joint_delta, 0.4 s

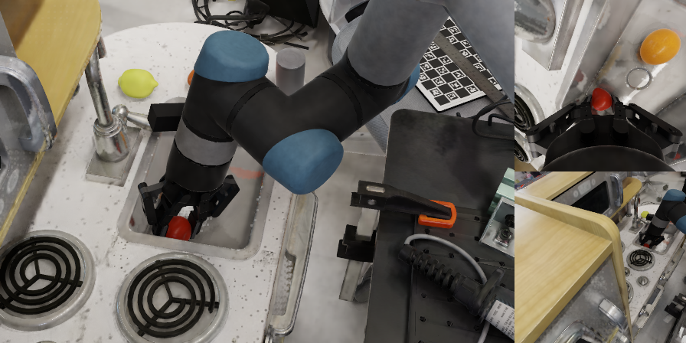R joints -214 -30 105 -169 -70 20, 603 -153 -39, 24 24 -94, -77 -55 -34, 36. Camera 373 320 775, 14 -58 -80, -97 -24 0

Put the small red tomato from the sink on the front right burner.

R494460525517500494464
